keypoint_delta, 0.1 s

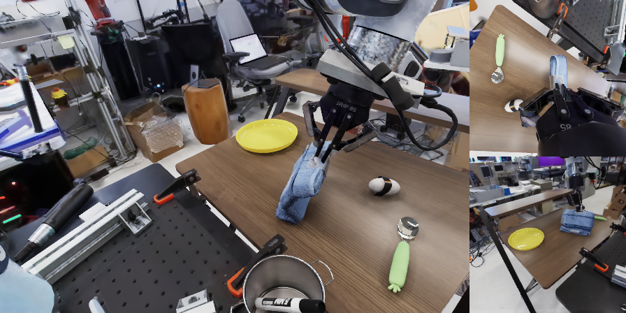R 119 294 424, -42 90 -7, -83 -35 44, 9. Camera 411, -8 54 84, 99 15 0

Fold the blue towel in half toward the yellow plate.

R491477503505500498519509490
